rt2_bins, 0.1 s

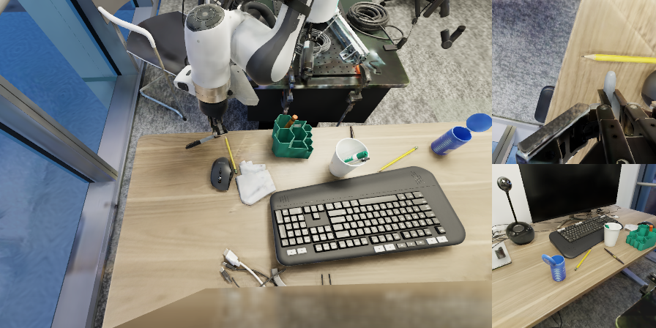R 563 -356 63, 5 -5 -100, 92 39 3, 10. Camera 958 -261 651, -44 0 -90, -2 100 1

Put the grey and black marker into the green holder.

0 129 138 139 145 133 123 255
